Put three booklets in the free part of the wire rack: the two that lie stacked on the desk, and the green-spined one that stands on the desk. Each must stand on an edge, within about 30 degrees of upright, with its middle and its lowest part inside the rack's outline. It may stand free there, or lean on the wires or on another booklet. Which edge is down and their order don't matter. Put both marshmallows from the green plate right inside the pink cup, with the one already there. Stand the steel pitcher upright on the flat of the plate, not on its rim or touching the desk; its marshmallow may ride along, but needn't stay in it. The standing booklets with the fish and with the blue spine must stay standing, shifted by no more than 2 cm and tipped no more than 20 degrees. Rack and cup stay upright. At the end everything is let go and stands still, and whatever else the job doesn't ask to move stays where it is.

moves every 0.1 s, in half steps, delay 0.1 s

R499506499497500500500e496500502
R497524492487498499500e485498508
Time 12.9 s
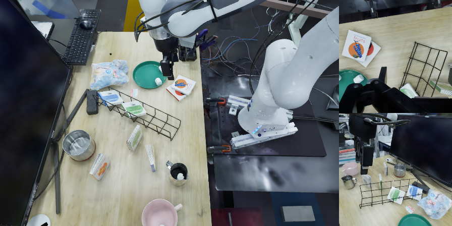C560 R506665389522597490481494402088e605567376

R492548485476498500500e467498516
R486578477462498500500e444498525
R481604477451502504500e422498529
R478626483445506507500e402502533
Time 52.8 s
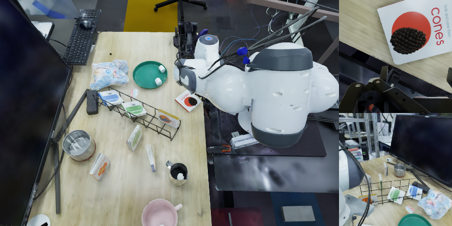C560 R537735412500600500457500590085e559601319

hold
R499514501
R499526501
R501534501
R502536504
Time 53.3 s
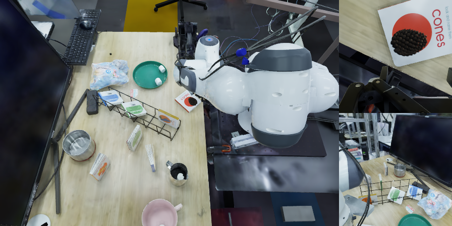C560 R537736411499600500456500590085e558601319

R498534509
R496526510
R496524513
R498526514
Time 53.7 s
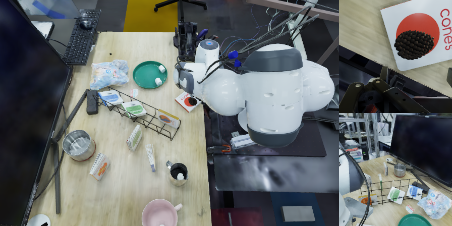C560 R537740410499600499456500590085e556603320

R498528514
R499526516
R501520517
R501516517
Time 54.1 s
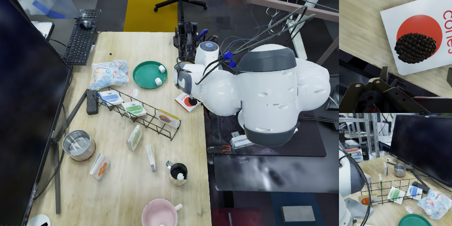C560 R537742410499600499456501590085e554603321

R501514517
R502512515
R502512515
R502510515
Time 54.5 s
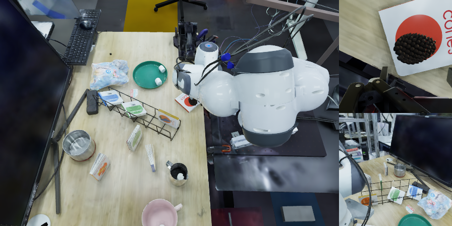C560 R537743411499600499456500590085e553605320

R500508511
R500504506
hold
R500500494
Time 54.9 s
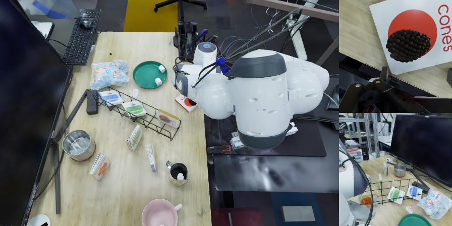C560 R537744413501600501456499590085e551607320

R500500492
R500500492
R501500493
R501498496
